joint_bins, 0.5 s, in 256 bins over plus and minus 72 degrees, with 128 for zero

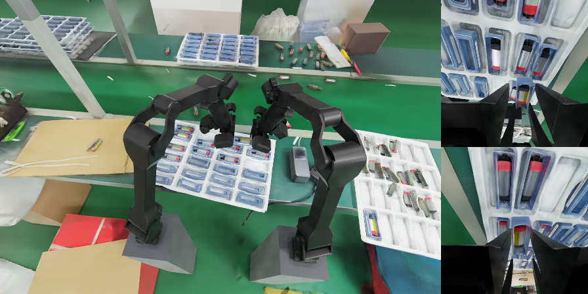R joints 17 111 86 -59 -21 110, 351 -67 84, -1 37 -93, -100 3 3, 22. L joints -26 114 92 -59 19 -118, 345 8 95, -2 -36 -93, 100 0 -2, 36. Camera -121 5 700, 57 6 -82, 10 -99 0

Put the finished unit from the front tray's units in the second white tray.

86 119 124 122 128 124 37 164 125 123 114 129 173 108
